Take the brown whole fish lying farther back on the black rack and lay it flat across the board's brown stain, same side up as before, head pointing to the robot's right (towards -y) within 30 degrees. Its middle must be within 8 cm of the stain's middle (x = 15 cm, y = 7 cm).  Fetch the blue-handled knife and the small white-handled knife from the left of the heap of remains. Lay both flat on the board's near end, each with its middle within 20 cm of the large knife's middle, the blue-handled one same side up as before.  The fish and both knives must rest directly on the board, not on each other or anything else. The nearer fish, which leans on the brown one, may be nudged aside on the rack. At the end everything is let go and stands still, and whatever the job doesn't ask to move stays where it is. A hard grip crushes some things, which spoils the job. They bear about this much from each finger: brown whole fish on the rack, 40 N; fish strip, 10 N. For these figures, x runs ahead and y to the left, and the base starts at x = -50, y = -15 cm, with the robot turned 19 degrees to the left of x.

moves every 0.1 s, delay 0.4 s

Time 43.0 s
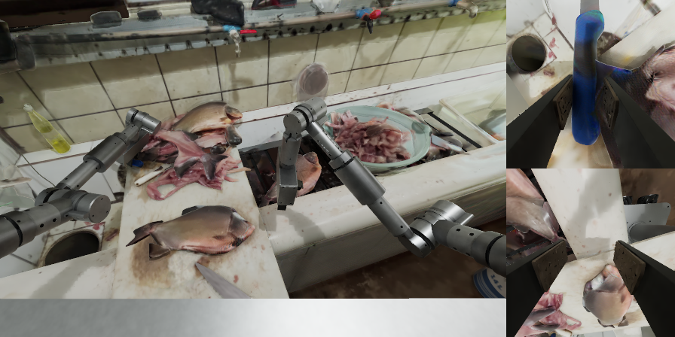C548 R522653349500600500494500400054e587615300 L365679418458589515534501594029e395604315 E500548

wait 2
L503494494
L506489488
L514481486
L523475484
L522478476500508500490
L518484467500516500490
L512493455500523499490
L508501448500528500490
L505502445500529500490
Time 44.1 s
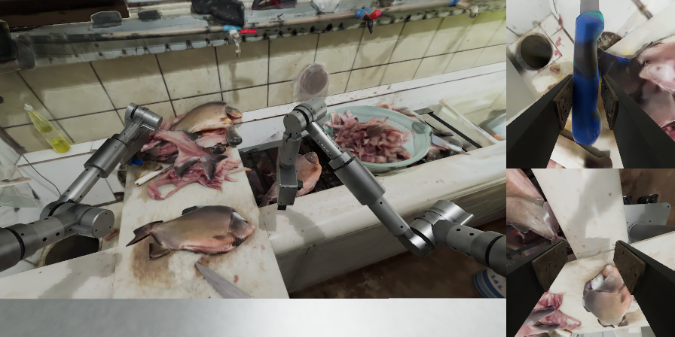C548 R522653349500600500494500400054e587615300 L374666411458589519540499592029e396612304 E500548

L506502445499529500490
L507502446500529500490
L509502447500529499490
L512503445499528499490
L515502443500528500490
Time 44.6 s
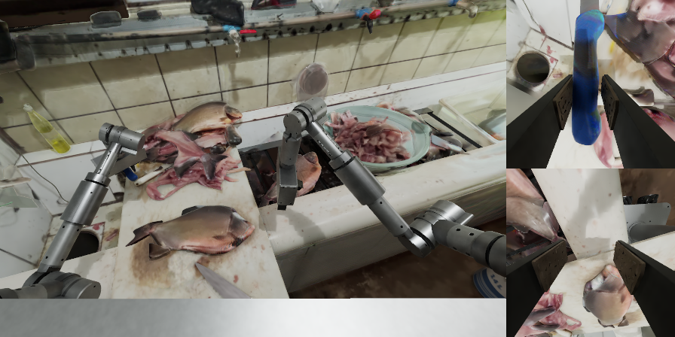C548 R522653349500600500494500400054e587615300 L378665388470589534576500565029e394627277 E500548

L523502438500528500490
L528503434499527500490
L533504433499527500490
L534504433499526500490
L534503434499526500490
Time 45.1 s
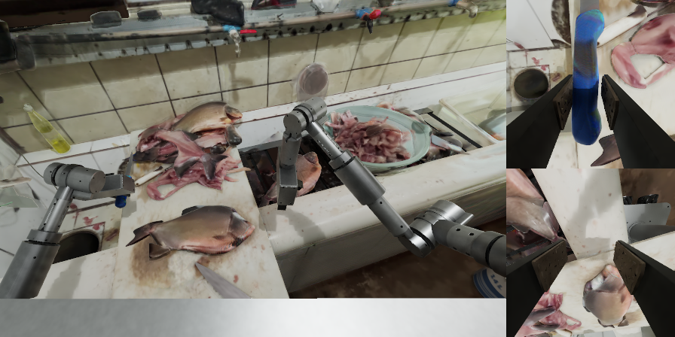C548 R522653349500600500494500400054e587615300 L386664357495589546600500510029e386628238 E500548

L534503434499526500490
L534503434499526500490
L535503434499527500490
L534503434499527500490
L534503434499527500490
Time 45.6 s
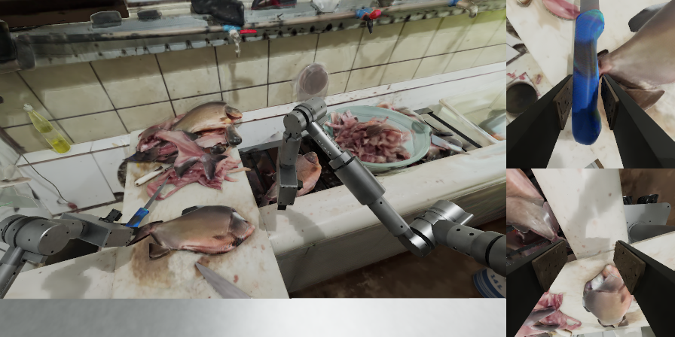C548 R522653349500600500494500400054e587615300 L404664327516589543593500464029e382617207 E500548

L535502434499527500490
L535502434499527500490
L534502436499526500490
L533501438499525500490
L525506451499521500490
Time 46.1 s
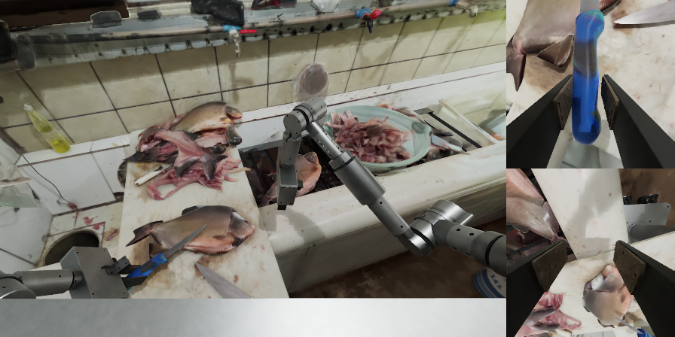C548 R522653349500600500494500400054e587615300 L425665290537589528559501419029e371593183 E500548

L518510464499516500490
L510518481500508500490
L506525491
L502525497
L501521500
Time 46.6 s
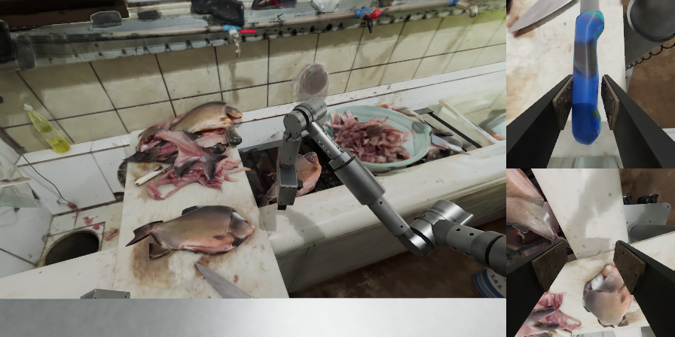C548 R522653349500600500494500400054e587615300 L439667263545589510524499403029e361580178 E500548

L500511501500500500518
L500502501500500500518
L500500500500500500507
hold
hold
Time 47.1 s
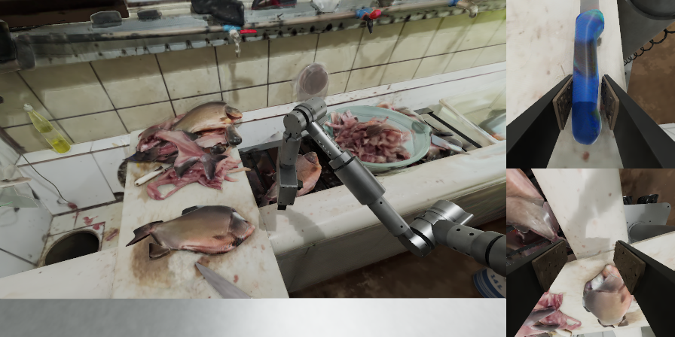C548 R522653349500600500494500400054e587615300 L441678259545589508519499402033e360581180 E500548

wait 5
L500490500
L500479500
L497468509
L493462516500499500500
L485476540501495500500
L477493559501492500500
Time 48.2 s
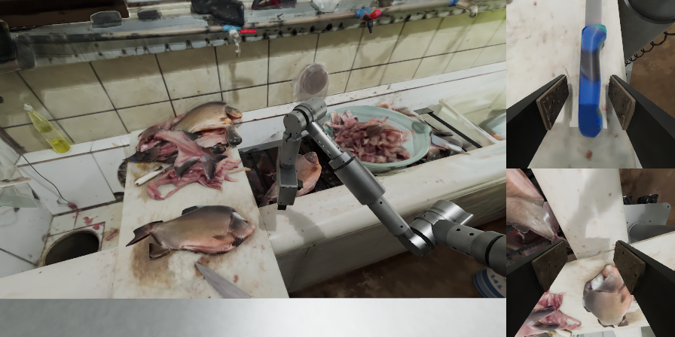C548 R522653349500600500494500400054e587615300 L442674261546589509520500402046e359583182 E500548

L475499570502492500500
L475499572502492500500
L475498574503492501500
L475498573503492501500
L475499572502492500500
